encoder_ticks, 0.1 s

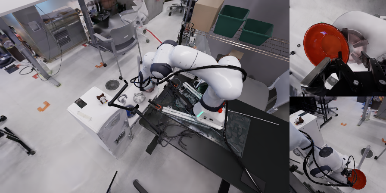R joints 18 76 -20 -101 45 181 -55, 563 -150 112, 15 -31 -94, -37 86 -35, 46. Camera 46 609 1172, 35 -46 -81, -80 -61 0
2252,2918,1817,903,2562,4105,1426,46

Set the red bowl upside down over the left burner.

2280,3003,1779,983,2568,4089,1483,46
